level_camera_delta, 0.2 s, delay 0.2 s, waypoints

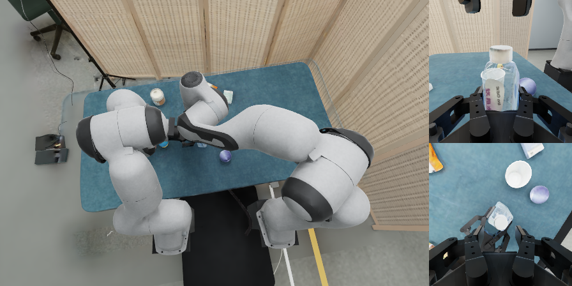R -71 884 417, 0 100 0, 56 0 -83, 50. L -72 1003 416, 98 21 -1, -1 0 -100, 44. Camera 1114, 0 94 35, 100 0 0

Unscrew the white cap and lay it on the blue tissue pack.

R503525499500499500499 L500500500500500500460
